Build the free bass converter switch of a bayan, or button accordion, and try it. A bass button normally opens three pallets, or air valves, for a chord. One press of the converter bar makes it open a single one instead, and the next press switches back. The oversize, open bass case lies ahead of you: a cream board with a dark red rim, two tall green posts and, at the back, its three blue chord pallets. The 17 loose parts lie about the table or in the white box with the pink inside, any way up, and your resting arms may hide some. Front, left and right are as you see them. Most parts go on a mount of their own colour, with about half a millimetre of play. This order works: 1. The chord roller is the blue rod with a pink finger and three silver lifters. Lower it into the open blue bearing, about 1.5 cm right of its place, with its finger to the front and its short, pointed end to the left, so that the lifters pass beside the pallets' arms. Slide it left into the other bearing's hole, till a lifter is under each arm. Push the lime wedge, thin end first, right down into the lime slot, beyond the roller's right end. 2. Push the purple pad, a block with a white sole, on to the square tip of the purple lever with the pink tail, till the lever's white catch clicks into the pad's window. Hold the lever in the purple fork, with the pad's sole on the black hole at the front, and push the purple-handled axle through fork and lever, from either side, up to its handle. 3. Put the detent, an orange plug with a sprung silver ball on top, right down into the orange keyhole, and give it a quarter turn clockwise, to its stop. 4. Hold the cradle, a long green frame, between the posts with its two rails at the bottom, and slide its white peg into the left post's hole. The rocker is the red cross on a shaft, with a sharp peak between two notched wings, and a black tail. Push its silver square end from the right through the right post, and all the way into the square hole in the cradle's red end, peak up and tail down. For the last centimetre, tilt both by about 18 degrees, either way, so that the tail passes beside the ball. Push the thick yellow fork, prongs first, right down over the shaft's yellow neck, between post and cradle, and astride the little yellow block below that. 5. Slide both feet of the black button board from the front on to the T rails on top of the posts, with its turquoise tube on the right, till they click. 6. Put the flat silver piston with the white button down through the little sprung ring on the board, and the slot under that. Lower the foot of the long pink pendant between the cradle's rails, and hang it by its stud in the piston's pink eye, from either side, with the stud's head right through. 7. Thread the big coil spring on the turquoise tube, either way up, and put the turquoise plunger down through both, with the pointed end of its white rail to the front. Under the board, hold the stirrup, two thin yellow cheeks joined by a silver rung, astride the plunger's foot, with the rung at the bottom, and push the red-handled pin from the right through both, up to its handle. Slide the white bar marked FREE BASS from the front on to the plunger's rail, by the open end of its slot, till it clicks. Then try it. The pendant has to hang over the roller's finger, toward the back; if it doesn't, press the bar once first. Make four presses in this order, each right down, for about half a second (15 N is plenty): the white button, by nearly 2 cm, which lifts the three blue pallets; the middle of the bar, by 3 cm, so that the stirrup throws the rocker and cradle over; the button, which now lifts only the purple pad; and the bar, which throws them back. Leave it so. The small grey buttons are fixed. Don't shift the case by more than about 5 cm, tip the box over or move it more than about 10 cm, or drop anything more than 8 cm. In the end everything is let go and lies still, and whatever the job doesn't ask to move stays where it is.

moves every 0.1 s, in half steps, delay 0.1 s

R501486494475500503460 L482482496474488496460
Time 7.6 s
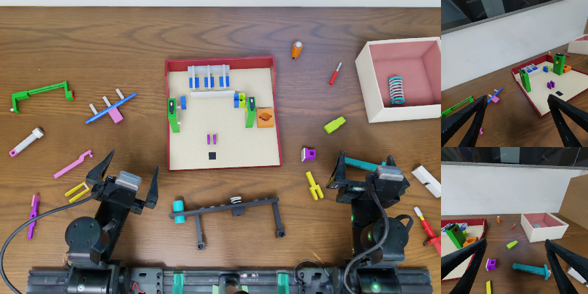C572 R576677307511505599599499489092 L458683303526511596592526472092

R500470490450500505460 L463464492450476495460
R497430487443498508460 L447424490441466491460
R498402489448498511477 L435398496446458492477
R498410489448498513490 L433404499444454492489
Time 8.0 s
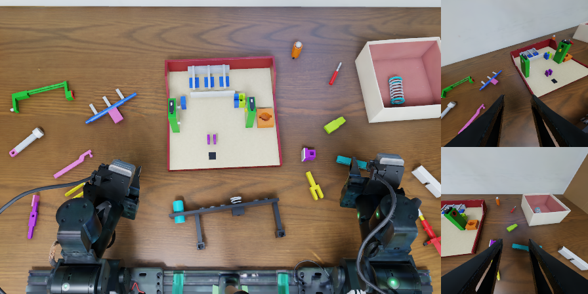C572 R576678304510541591599496491036 L454681299518543588595514474035

R495418493446498515500 L433412499442454493500
R493420494446496513500 L432414501442456493500
R493420496446496513500 L434414502444456494500
R495420497446496511500 L436414504444458496500
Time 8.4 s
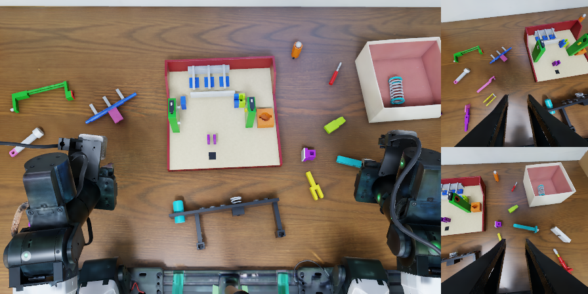C572 R575669300506576565600499492031 L445668296503577564600503492030

R496422499446496511500 L436416504444458496500
R498442508470496506500 L452438512467470501500
R500464516495498503500 L470462516493482505500
R501474506508498502500 L484476507503490505500
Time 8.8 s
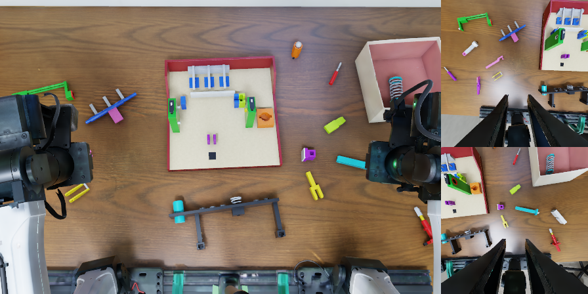C572 R575661299502593536600501493031 L438659297497594534600500509030

R500478502508498502500 L489476504505494503500
R500480502506498501500 L489478504505494503500
R500478502506500501500 L490480506505494503500
R500484502 L493486505503496503500
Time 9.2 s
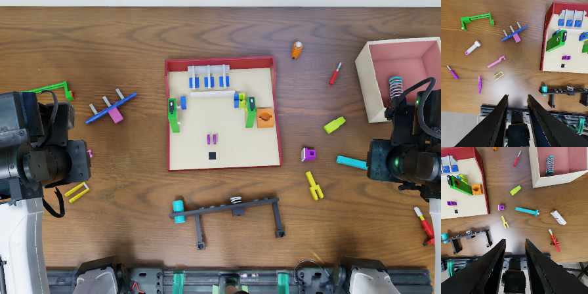C572 R575660299501593537600502493031 L438657297496594535599500511030

R500492500 L495492503
hold
hold
hold
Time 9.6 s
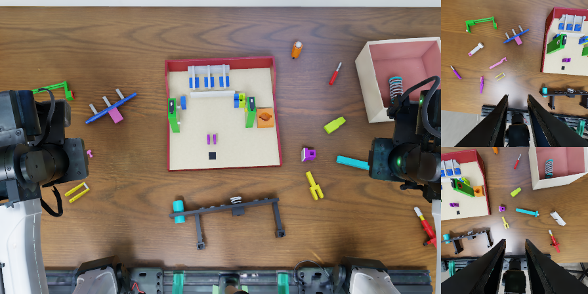C572 R575658300501592538600502493031 L437656297494593536599501513030

hold
hold
hold
L498514526498494498523
L497528552497488497523
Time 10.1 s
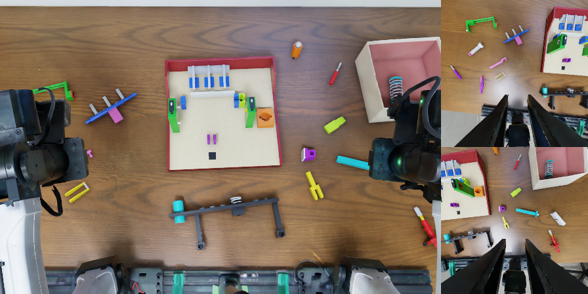C572 R575658300501592539600502493031 L437656298494593536599501513036

L496538573495484495512
L499530551495488497500
L503532550495488497500
L506530557498486498500
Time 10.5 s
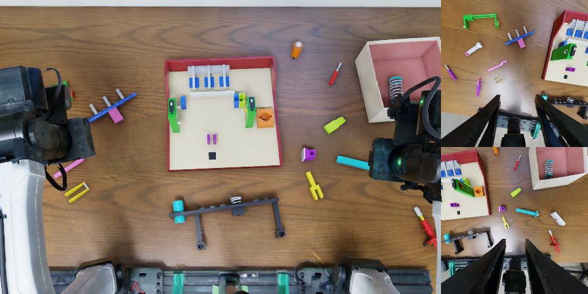C572 R575658300501592539600502493031 L435662307493595531598500521053

L504544573495484497500
L505534550495488497500
L506534548498488498500
L508536555500486498500
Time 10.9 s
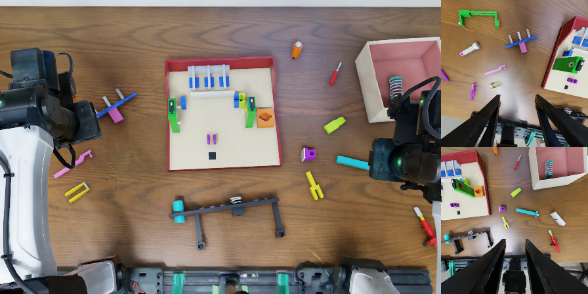C572 R575658300501592539600502493031 L435668317493596527596499529053

L510552566496484499500
L511542543496488499500
L511542541498488500500
L512544548500486500500
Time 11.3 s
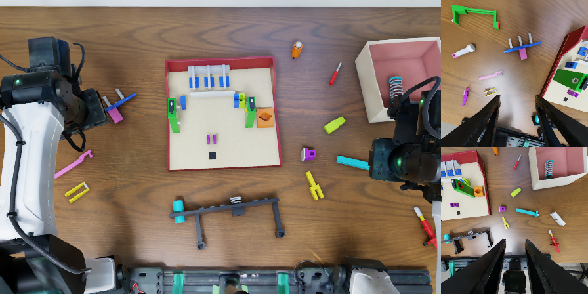C572 R575658300501592539600502493031 L435675326492597524593499536053

L514564556494484499500
L514550538494488499500
L514548538496488501500
L515550544500486502500
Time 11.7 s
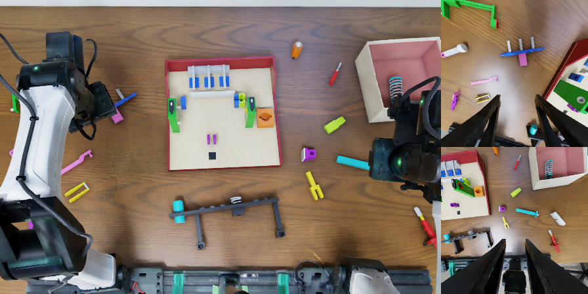C572 R575658300501592539600502493031 L435684333491598520590499544053

L517568551498484502500
L515552532496488501500
L514550528498490502500
L513546532502492502500
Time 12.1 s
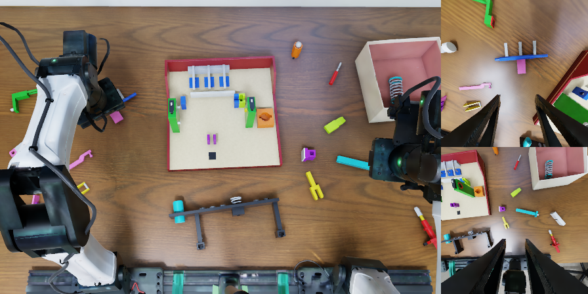C572 R575658300501592539600502493031 L436693339489598517586501551053

L514552530500492502500
L516552522496492501500
L513534513
L512528513
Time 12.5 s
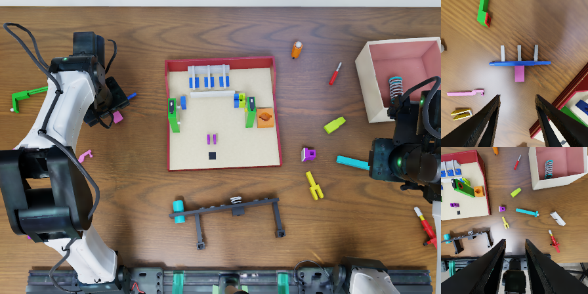C572 R575658300501592539600502493031 L437701343488598515583502555053

L508524512
L508528510
L508532502
L507534497
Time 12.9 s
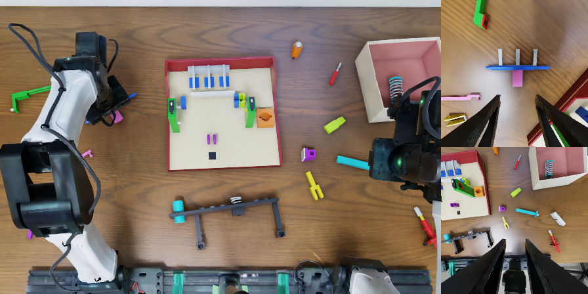C572 R575658300501592539600502493031 L437703346488598517583500556053

L505534495
L504538491
L505540489494502501500
L505536485492502500500
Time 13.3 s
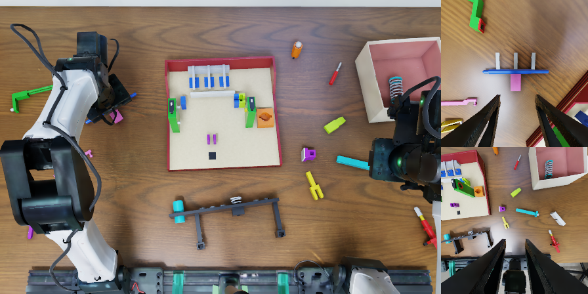C572 R575658300501592539600502493031 L436705348488597519583499556053

L506532481492502500500
L508528481492502500500
L508528481492502500500
L508526483494502501500
L506526483494502501500
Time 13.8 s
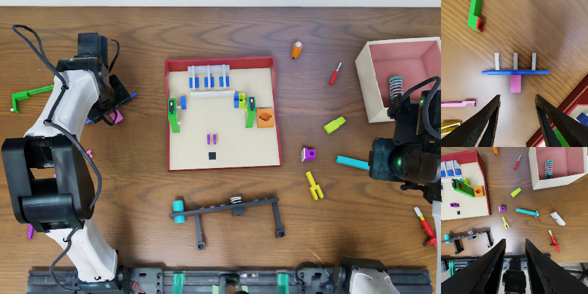C572 R575658300501592539600502493031 L436705348488597519583499556053

L505522487494502501500
L504514493
L503506497
L504502499
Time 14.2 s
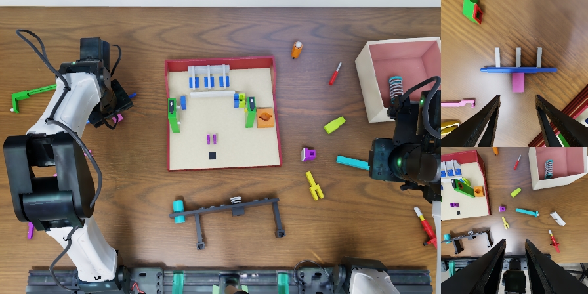C572 R575658300501592539600502493031 L436709346488598516583501556053

hold
hold
hold
hold
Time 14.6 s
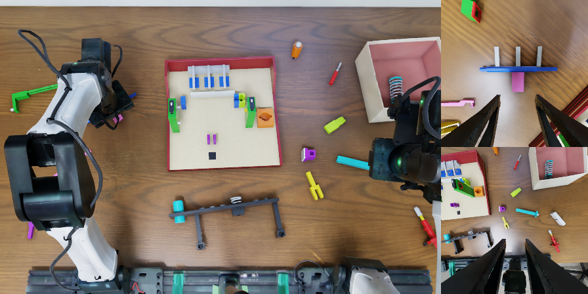C572 R575658300501592539600502493031 L437709346488598515583502556053

hold
L502514502498502500500
L501528506
L501534504495502497500
L502532500495502497500
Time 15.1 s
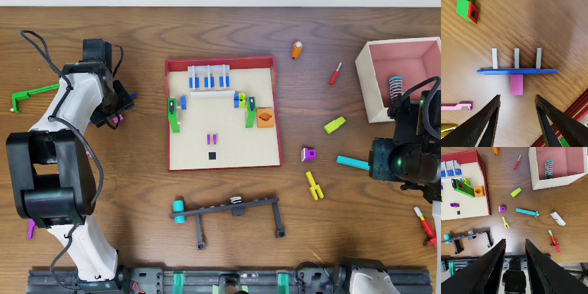C572 R575658300501592539600502493031 L437711347488598515583502556053

L502524502
L501520504
L500516500
L500516498
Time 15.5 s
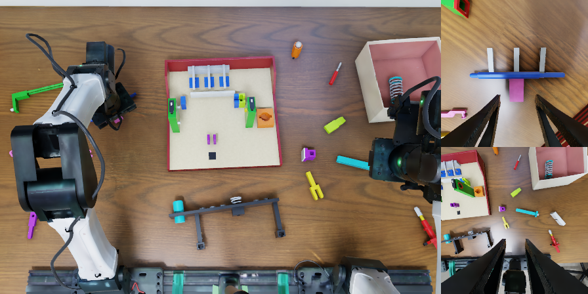C572 R575658300501592539600502493031 L437715347488598515583502556053

L500516500
L500520502
L498516500
L498512498
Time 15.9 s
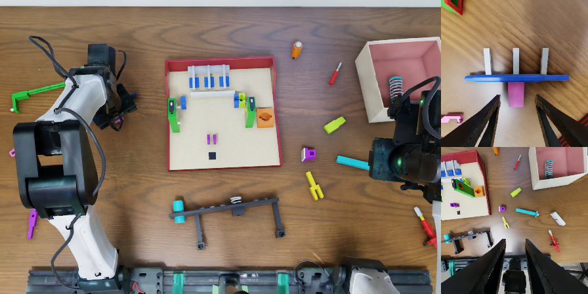C572 R575658300501592539600502493031 L437718348488598515583502556053

L500504498
hold
hold
hold
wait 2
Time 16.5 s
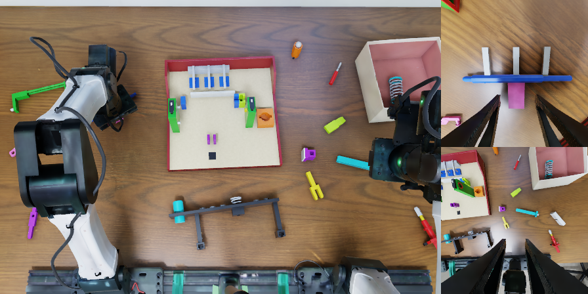C572 R575658300501592539600502493031 L437718348488598514583502555053

L500502498498502498460
L500502498498502498460
L500500500498500500468
L498500500498500500477
